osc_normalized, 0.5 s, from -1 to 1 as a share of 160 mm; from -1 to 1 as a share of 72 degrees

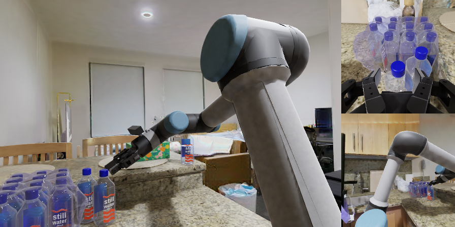R 676 87 183, 22 84 -50, 97 -26 -1, 59. Camera 35 426 357, 71 -70 2, -70 -71 -2

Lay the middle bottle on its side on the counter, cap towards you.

[0.020, 0.089, -0.049, -0.003, -0.005, 0.001, 0.84]
